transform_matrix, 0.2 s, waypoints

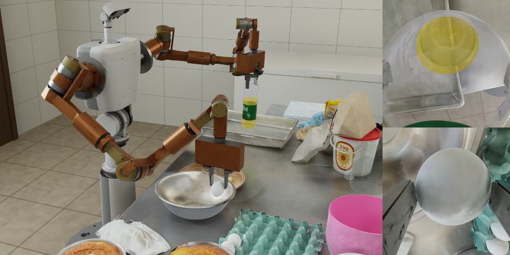R 561 -379 160, 0 -1 -100, 99 -10 0, 41. L 491 374 310, -1 1 -100, -27 -96 -1, 70. Camera 940 -1676 850, -32 88 -34, 94 35 0
right matrix: 0.100 0.995 0.000 0.561 0.995 -0.100 -0.007 -0.379 -0.007 0.001 -1.000 0.160; gripper: 0.041
left matrix: 0.963 -0.267 -0.012 0.491 -0.267 -0.964 0.010 0.374 -0.014 -0.007 -1.000 0.310; gripper: 0.070

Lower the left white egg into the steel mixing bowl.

right matrix: 0.098 0.995 0.004 0.522 0.995 -0.098 -0.010 -0.345 -0.009 0.005 -1.000 0.159; gripper: 0.038
left matrix: 0.968 -0.250 -0.002 0.521 -0.250 -0.968 0.001 0.432 -0.002 0.000 -1.000 0.310; gripper: 0.066
